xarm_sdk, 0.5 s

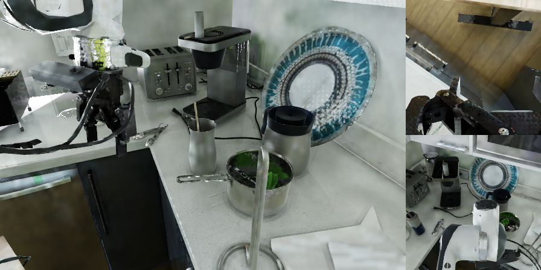R 353 -99 232, -19 -5 -98, -13 99 -2, 87. Camera 142 -562 545, 63 57 -52, 66 -75 -2
arm.set_servo_cartesian([353.3, -99.5, 231.6, -178.6, -11.5, -172.6])
arm.set_gripper_position(849)

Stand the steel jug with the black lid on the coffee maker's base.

arm.set_servo_cartesian([440.5, -109.0, 234.2, -175.3, -6.5, -178.6])
